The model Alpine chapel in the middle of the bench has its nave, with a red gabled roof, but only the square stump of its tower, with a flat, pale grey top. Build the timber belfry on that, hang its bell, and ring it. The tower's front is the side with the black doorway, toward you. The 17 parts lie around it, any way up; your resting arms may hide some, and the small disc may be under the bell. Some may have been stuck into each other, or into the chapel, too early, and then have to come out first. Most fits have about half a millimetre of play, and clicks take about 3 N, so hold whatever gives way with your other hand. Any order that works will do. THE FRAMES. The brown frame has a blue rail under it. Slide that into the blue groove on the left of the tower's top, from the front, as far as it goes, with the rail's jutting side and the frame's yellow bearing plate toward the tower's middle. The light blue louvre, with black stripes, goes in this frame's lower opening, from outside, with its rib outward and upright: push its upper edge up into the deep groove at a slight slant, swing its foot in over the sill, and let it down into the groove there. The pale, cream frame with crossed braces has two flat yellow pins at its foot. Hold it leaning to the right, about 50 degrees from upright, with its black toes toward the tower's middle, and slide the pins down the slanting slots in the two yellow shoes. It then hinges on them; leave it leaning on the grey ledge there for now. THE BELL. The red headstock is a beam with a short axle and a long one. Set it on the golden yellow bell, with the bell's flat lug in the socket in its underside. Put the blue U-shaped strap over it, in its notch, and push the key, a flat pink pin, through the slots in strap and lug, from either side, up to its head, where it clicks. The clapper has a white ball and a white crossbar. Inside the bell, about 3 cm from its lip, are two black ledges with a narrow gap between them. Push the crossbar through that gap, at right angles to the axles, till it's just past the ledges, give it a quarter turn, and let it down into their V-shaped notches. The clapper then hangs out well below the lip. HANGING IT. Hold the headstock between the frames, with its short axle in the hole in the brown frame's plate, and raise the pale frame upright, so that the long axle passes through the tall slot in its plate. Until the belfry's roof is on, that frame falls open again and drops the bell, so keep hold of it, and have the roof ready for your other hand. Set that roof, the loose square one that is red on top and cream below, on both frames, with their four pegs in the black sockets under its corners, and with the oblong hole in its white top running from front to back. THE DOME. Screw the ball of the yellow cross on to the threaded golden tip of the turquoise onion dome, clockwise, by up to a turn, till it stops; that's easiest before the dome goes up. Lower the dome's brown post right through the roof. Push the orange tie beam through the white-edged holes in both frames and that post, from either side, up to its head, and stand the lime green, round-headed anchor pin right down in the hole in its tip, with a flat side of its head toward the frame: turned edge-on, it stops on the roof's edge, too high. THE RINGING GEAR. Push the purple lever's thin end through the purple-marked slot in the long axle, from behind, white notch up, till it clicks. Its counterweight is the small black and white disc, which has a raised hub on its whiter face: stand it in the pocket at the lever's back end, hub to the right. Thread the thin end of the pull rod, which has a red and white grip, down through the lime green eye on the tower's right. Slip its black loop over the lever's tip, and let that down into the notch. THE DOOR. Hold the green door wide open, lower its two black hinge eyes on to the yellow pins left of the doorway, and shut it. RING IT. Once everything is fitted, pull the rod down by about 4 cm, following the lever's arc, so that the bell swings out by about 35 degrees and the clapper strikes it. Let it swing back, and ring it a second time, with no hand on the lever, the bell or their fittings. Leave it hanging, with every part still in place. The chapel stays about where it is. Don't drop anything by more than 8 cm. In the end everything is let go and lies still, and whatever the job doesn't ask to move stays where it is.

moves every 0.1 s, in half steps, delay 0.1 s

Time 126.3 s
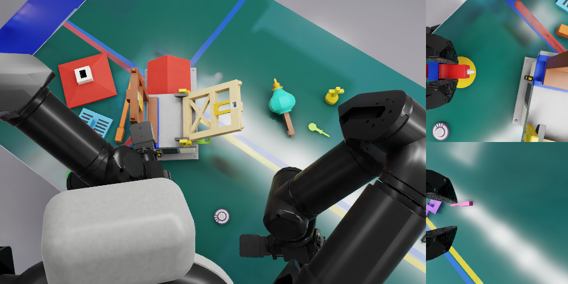C572 R562760260541591499503500600036e565633293 L465757294499600500598501520022e411630312

R508524478496498491500
R505518485496498493500
R504514487497498495500
R504512491499500494500
R504512489
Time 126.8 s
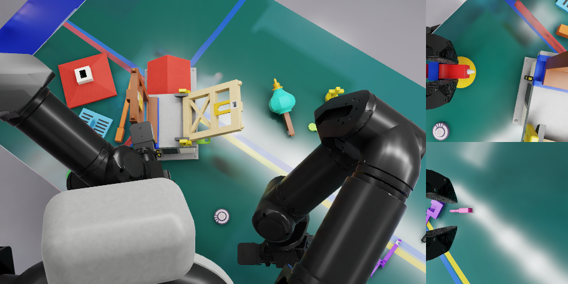C572 R564764257547588498502502600036e560642297 L465757294499600500598501520022e411630312

R502510491499498496500
R504510491499498494500
R502510491
R501506494
R499502496
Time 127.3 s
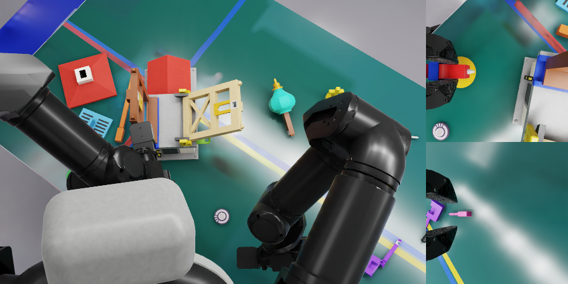C572 R565766255550586498501502600036e557647299 L465757294499600500598501520022e411630312

hold
hold
R506516499
R510528498
R511524496
R511520494
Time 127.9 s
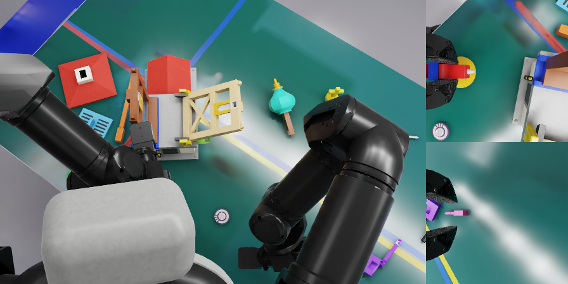C572 R566770255550587498500502600036e558650298 L465757294499600500598501520022e411630312

R509518496
R509516494
R507514496
R507512496
R507512496
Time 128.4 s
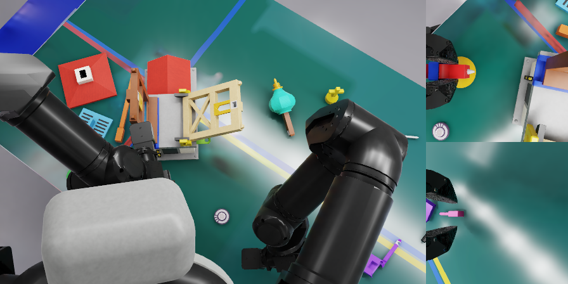C572 R568773255550587498501502600036e558652298 L465757294499600500598501520022e411630312

R507512494
R507510496
R504506497
R502502498
hold
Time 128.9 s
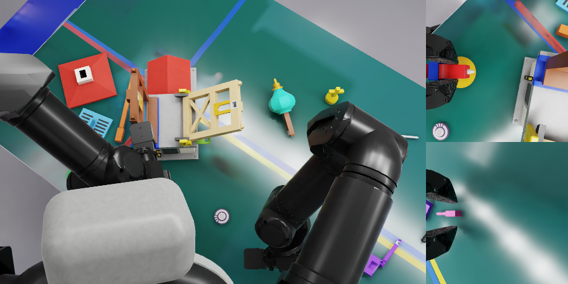C572 R569775255550586498501502600036e559654298 L464757294499600500598501520022e411630312

hold
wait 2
R500502498500500500464
R500500498500500500464
R500500500500500500473
R500500502500500500492
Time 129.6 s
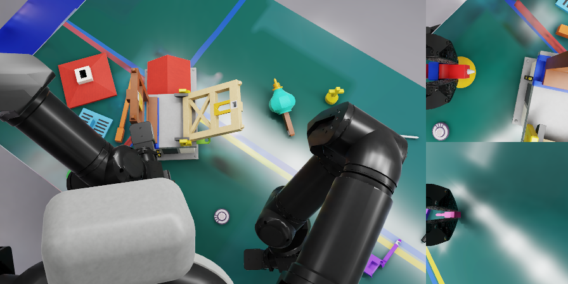C572 R569775255550587497501502600009e560652297 L464757294499600500598501520022e411630312

R500500502500500500492
R500500502500500500492
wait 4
R500472500
R500446500
R500420498
R498408500
R498402502
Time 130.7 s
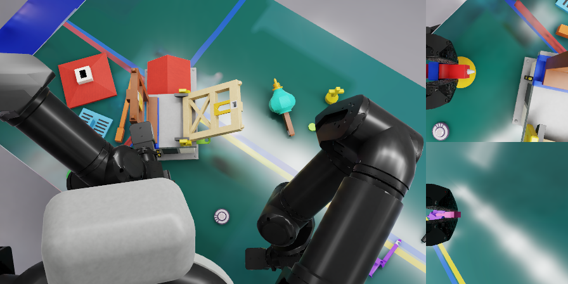C572 R569761254550586497501503600009e562642296 L464757294499600500598501520022e411630312

R498402502e529404463
R498440502e523442473
R495482503
hold
hold
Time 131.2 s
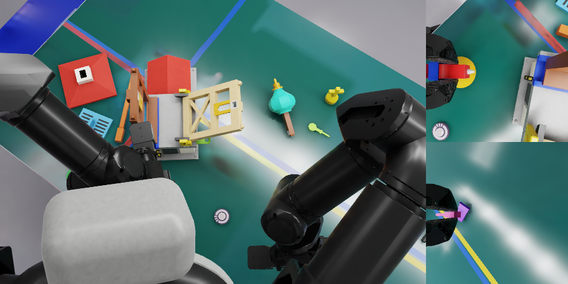C572 R570749255550586497501502600010e566629291 L464757294499600500598501520022e411630312

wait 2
R499500496500502502492e505498495
R497502496505512503492e516494487
R495504495511528504492e530488476
R491508498517542505492e543484461
R486510503524554507492e556482446
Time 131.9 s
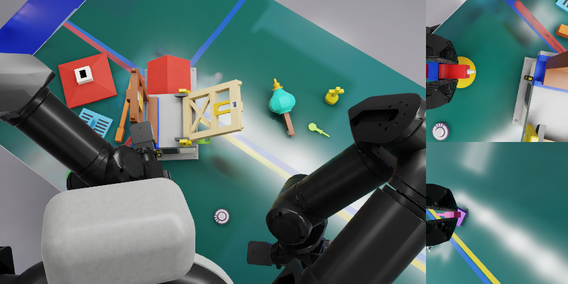C572 R568750254547588495518496598010e572627285 L464757294499600500598501520022e411630312

R480514510528564509492e566482432
R474518522531574512492e569488419
R466520535536584515492e572496404
R463520548538592517492e572508394
R459520561538596517492e567528389
